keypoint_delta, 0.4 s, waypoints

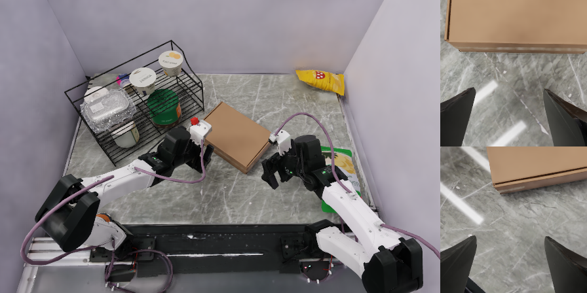R 194 838 416, -52 67 54, 74 4 67, 86. L -50 844 481, 51 55 66, 80 0 -60, 85. Camera 963, 2 86 51, 100 -2 0

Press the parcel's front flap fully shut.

R498477513489474526500464527 L494507491500510492494509499
